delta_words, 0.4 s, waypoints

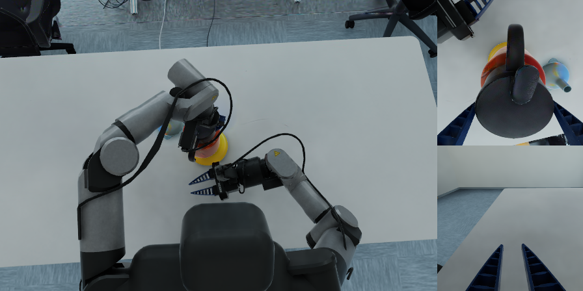R -77 1225 251, -95 21 -22, -23 1 97, 25. L -54 1119 429, 1 100 -1, -96 1 27, 97. Camera 1363, 0 95 31, 100 0 0

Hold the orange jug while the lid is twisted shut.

R right 0 tipaway 0 open 1 L right 16 up 1 away 9 cw 4 close 26
